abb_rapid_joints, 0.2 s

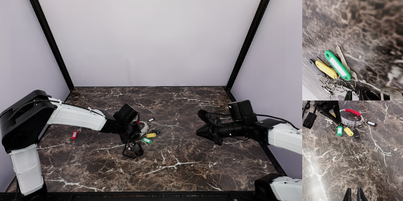R joints 23 61 31 -17 -35 -30, 232 -209 125, 33 74 -59, 91 -42 -1, 10. L joints -49 107 61 -11 1 111, 288 63 22, 33 -42 -84, -24 83 -51, 8. Camera -171 2 656, 76 0 -65, -1 -100 0
T_ROB_R: MoveAbsJ [23.2,60.8,31.4,-16.6,-34.9,-30.2], vmax, fine, tool0;
T_ROB_R: g_MoveTo 9.5;
T_ROB_L: MoveAbsJ [-48.9,107.4,60.8,-10.7,1.1,111.4], vmax, fine, tool0;
T_ROB_L: g_MoveTo 7.7;

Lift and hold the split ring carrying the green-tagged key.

T_ROB_R: g_MoveTo 8.9;
T_ROB_L: MoveAbsJ [-48.8,108.0,61.0,-10.9,1.1,104.3], vmax, fine, tool0;
T_ROB_L: g_MoveTo 8.2;
